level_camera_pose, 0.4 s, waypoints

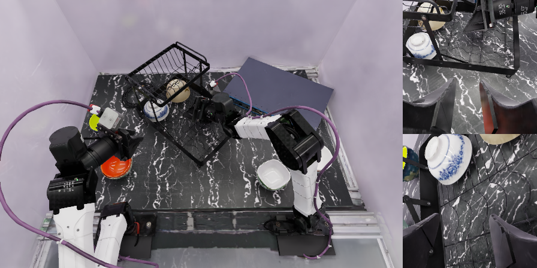R -60 755 546, -72 34 60, 65 64 41, 62. L -208 565 336, 54 27 80, 83 0 -56, 31. Camera 850, -2 86 51, 100 2 0
R485689386428534560565564541062 L448641334554527580583500444031

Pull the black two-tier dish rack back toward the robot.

R481686389426521563557570544063 L448641334555527579582500443030
